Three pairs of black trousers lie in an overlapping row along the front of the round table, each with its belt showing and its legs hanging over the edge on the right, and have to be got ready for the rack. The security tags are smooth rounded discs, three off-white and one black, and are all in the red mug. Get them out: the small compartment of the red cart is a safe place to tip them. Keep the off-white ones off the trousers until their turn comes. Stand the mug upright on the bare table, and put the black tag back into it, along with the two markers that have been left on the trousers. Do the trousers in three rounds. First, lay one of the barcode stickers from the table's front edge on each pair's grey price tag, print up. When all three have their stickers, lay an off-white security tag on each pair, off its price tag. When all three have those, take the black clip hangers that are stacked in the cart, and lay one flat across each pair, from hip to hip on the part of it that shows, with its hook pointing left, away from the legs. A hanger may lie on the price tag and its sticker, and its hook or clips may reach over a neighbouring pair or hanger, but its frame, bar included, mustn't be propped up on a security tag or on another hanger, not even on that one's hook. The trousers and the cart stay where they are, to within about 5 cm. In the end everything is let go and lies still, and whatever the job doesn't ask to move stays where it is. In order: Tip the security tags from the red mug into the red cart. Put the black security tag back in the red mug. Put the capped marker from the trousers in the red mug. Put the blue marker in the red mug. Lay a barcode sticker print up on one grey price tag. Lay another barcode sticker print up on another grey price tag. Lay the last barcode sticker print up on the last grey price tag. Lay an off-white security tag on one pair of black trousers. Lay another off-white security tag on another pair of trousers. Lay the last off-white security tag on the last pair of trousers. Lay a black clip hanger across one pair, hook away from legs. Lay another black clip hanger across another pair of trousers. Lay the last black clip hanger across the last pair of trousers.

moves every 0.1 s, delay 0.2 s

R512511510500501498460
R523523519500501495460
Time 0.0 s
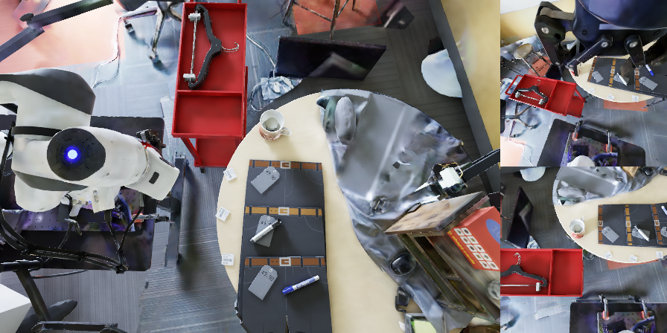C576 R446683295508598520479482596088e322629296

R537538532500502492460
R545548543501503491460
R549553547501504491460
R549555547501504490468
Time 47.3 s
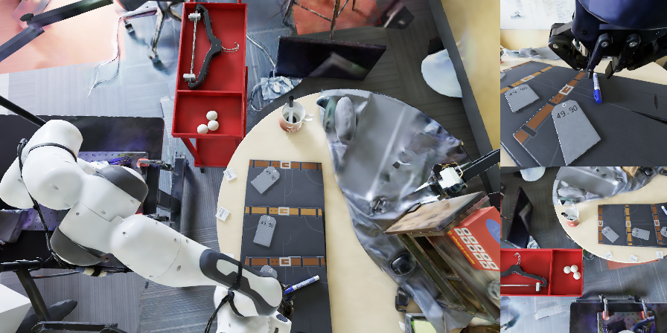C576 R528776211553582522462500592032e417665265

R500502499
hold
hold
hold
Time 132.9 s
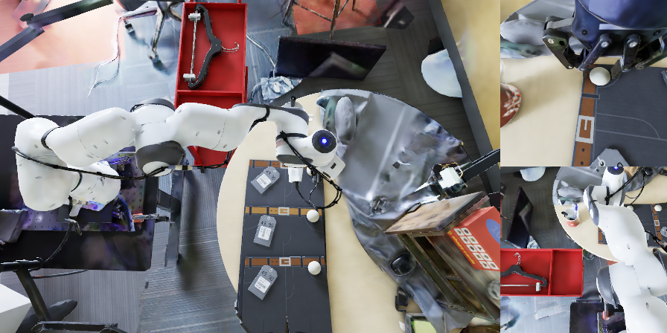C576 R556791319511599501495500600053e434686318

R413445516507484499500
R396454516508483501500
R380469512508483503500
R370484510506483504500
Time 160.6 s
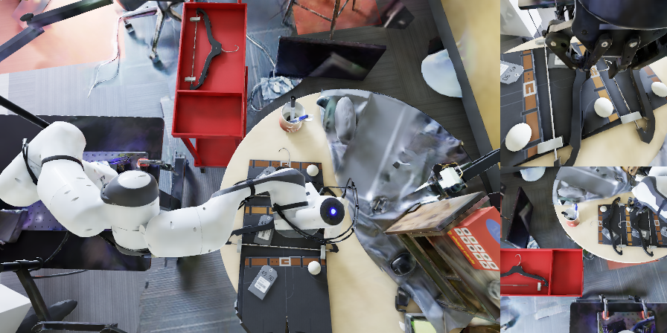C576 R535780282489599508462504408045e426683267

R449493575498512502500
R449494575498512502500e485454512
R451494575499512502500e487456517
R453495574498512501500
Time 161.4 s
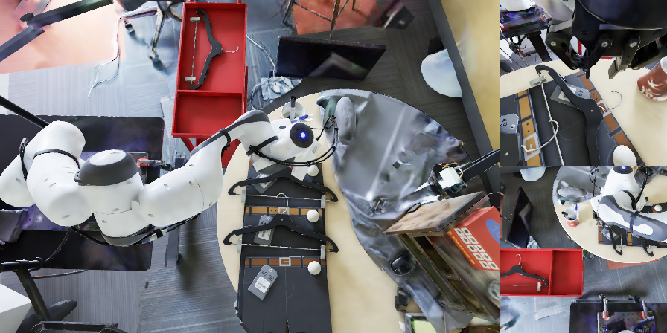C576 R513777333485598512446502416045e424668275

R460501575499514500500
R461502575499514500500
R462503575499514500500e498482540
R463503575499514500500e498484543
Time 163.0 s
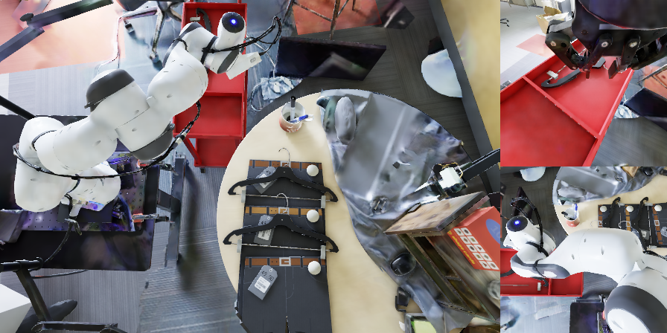C576 R469784434487596523414501450045e426669325

R474522581504519502500
R474523581505519502500
R477522575505519502500
R480521570505518501500
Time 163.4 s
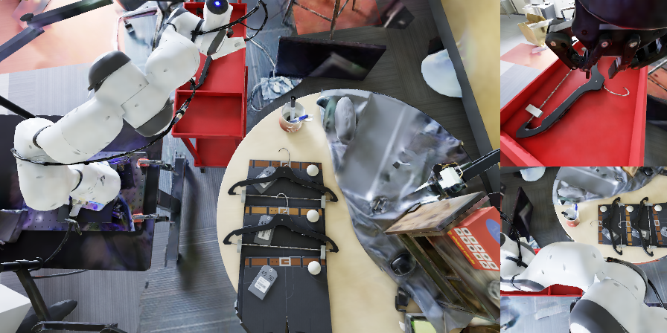C576 R458788458489595528407500463045e422677341

R491516547503513501500
R501511527502509500500
R509506511502507500500
R511504502501505499500
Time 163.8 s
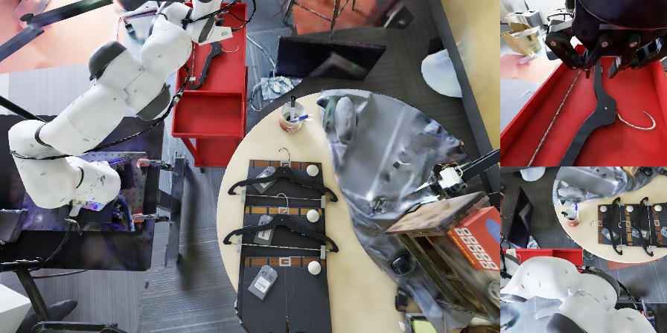C576 R451793475491594532404499473045e418684352

R509503500501504499500
R506503500501504500500
R503503501501503500500
R501503501
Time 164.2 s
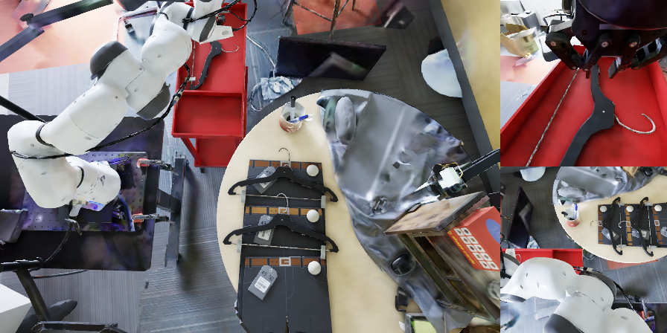C576 R453793476492594533403500476045e418686353

R499502501
R499501501
hold
hold
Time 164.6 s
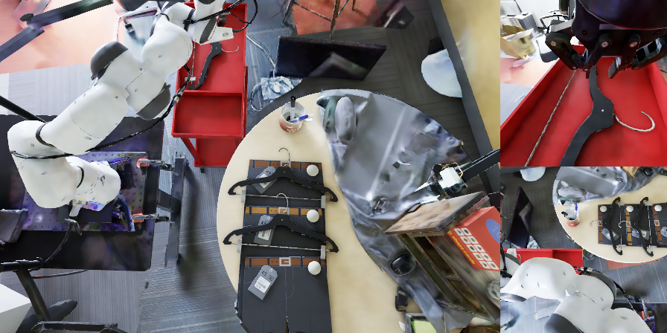C576 R454794476492594534402500478045e418687353

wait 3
R499508499
R497515500
R496519500
R496520501
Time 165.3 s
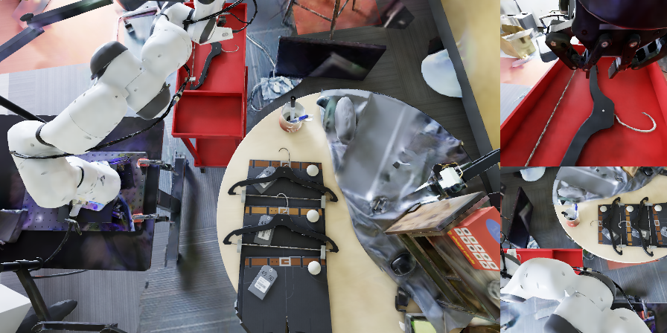C576 R454795476493594533402500478045e417687354

R497518501
R499513502
R500511502
R501510503
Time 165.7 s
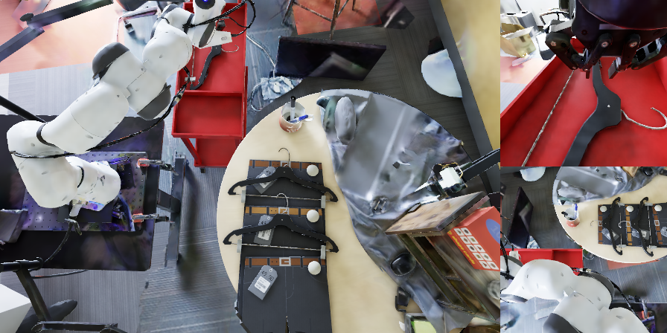C576 R452800475492594533402500478045e417690355

R501510503
R501511503
R501510503
R501507502
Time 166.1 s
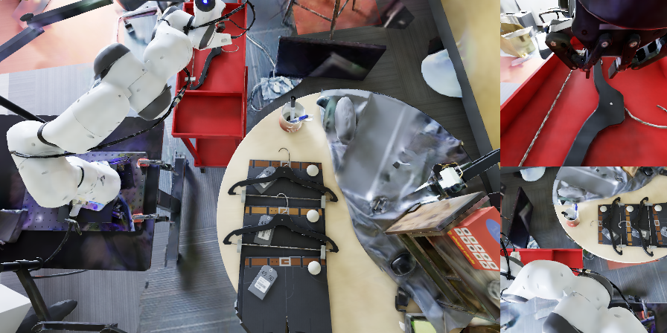C576 R452802475492594533402499478045e417691355

R501505502
R501503502
R502502502
R502502502
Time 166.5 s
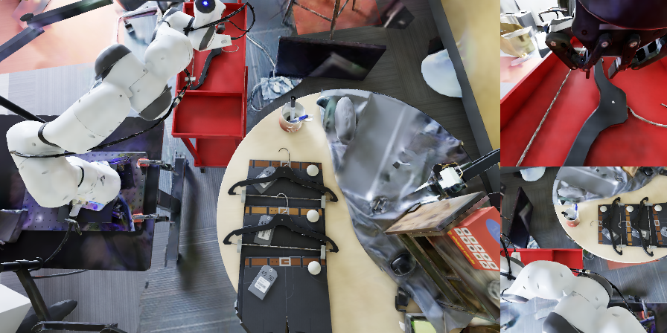C576 R452804476492594533402499479045e417693356

R501502502
R501502501500499499460
R501502501500499499460
R501501500500499499460
R501500500500499499469
R501500499500499499475
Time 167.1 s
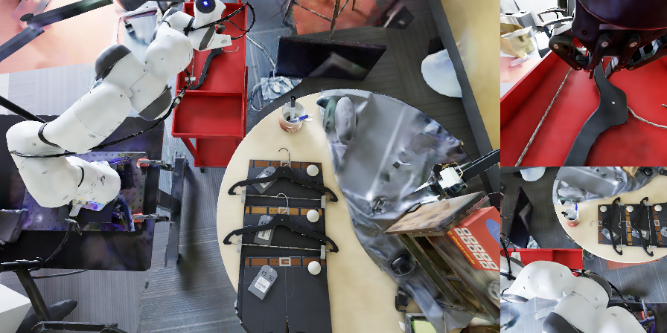C576 R452804476492594534402500479025e417693356

R500500499500500499476
R500501499500500500476
hold
hold
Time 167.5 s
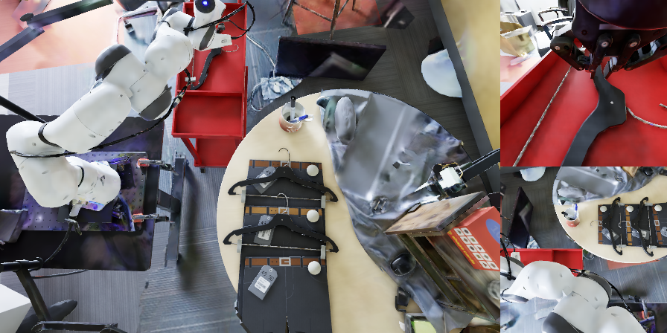C576 R452804476493594534402500478025e417693356

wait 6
R500488500
R500475500
R500464500
R499454500
R499458483498510501490
R497467463497519502490
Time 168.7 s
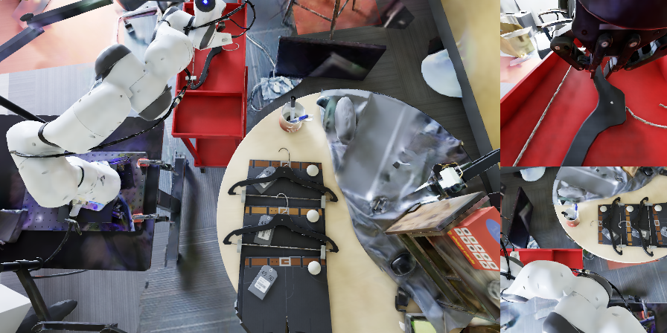C576 R454800478494593536402502478025e417691355

R497475446496527503490
R498480435496531502490
R499480425495534502490
R499478420495537502490
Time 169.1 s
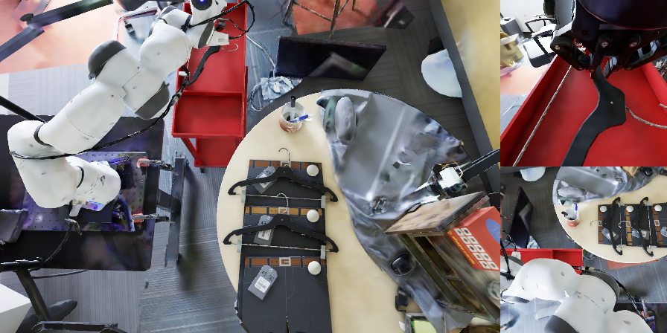C576 R455795471499593536400499500025e417680351

R501474410495543503490
R503472402495547503490
R504471397495550503490
R504469395495551502490e442427487
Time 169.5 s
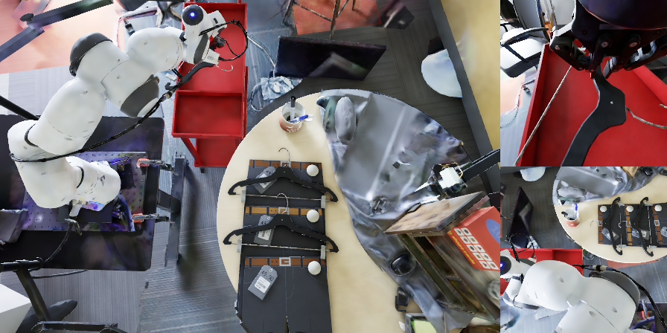C576 R458793450510594532407497538025e412665347

R504469397496550502490
R503469399497550502490
R503470402498548502490
R504472403498548502490
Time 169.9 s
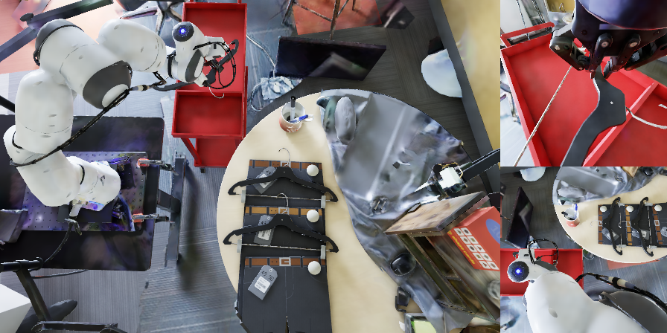C576 R463790421521596520435499576025e402650344

R505475404499546502490
R505477406499546502490
R505479407499545503490
R505480408498544503490
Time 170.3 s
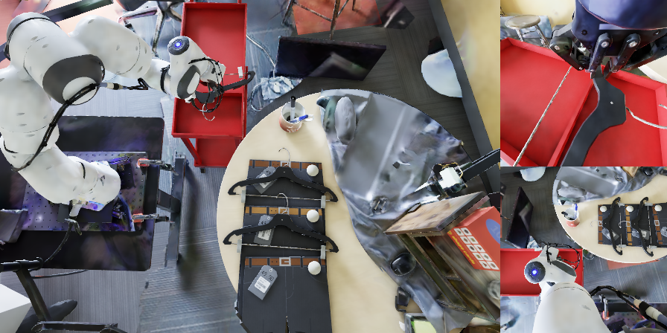C576 R468786393528596506475501597025e394641341

R505481410498544503490
R505482411498544503490
R505484413498543502490
R505485414499543502490
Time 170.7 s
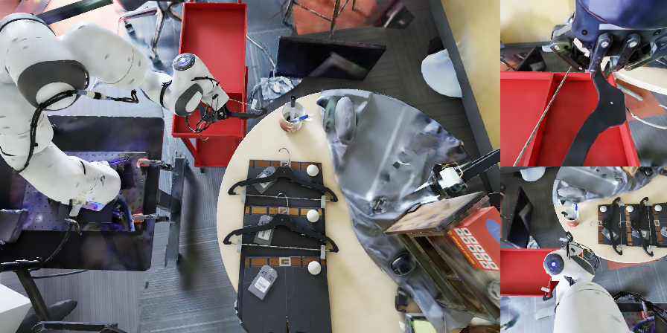C576 R475783365527596491517504599025e391637336

R506486416499543502490
R506487417499543502490
R507488419500543502490
R510488420500543502490
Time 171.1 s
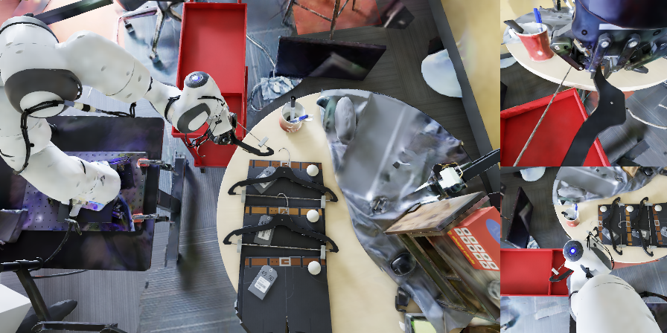C576 R480781337522595478554507584025e391635332

R514489420500543501490e512503492
R517491420499543501490e517508496
R519494420499543501490
R520497421498544501490
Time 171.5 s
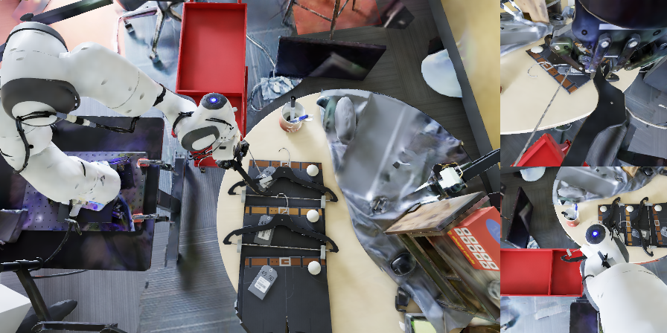C576 R485778311511595469583508555025e395636329

R521499421498545500490
R522499422498546500490
R523500423498547500490
R524500424499547499490
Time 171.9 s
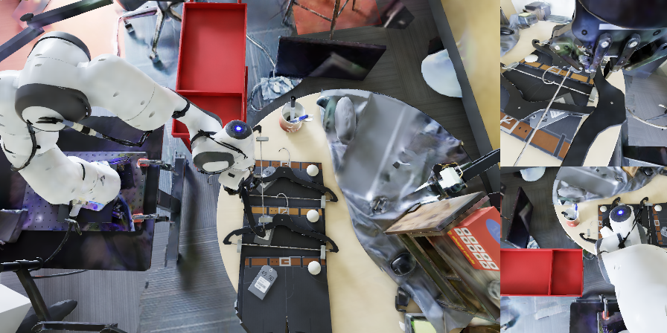C576 R491776284498593464599508515025e403641327

R526501424499549499490
R526501424500550499490
R527502425500551498490
R528502426500552498490
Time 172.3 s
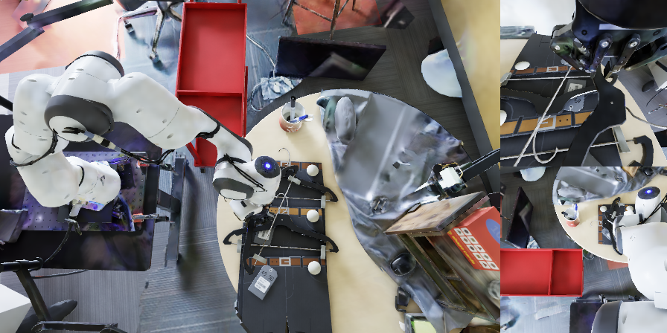C576 R496775261485592465596505474025e413649323

R527503434501549498490
R526504443502546497490
R525504451502543497490
R524504456503541497490
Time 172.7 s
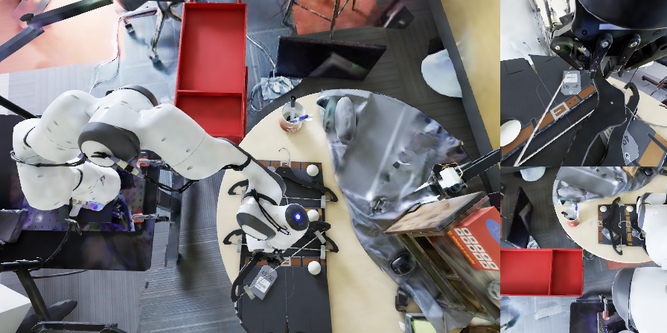C576 R501774233472592474568500427025e427664309

R523511463503536497490
R523518467504533497490
R519529483504522498490
R516537496505514498490
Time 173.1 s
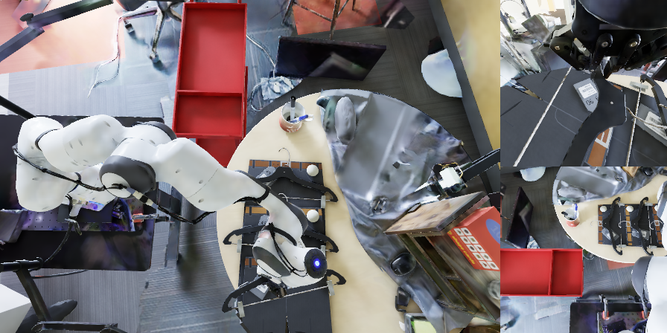C576 R505775217466593484536497407025e433678295

R512533508505507498490
R510524514505505499490
R510514515505504498490
R509509513506504497490
